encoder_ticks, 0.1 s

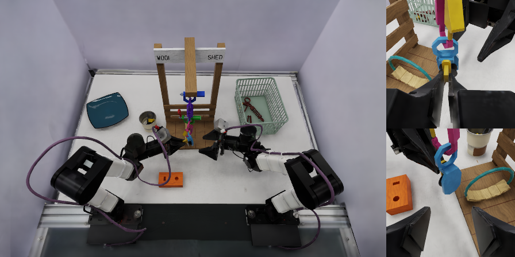R joints 26 85 25 45 -48 -8, 257 -38 124, 25 95 -17, 96 -26 -5, 58. L joints -28 87 16 69 38 0, 257 49 135, 40 -92 -2, -92 -40 2, 6. Camera -165 14 956, 51 -1 -86, 0 -100 1
2348,3011,2336,2555,1503,1956,58,1725,3037,2229,2834,2483,2048,6

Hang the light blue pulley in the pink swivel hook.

2287,3129,2400,2606,1267,1928,58,1795,3119,2306,2838,2744,2056,0
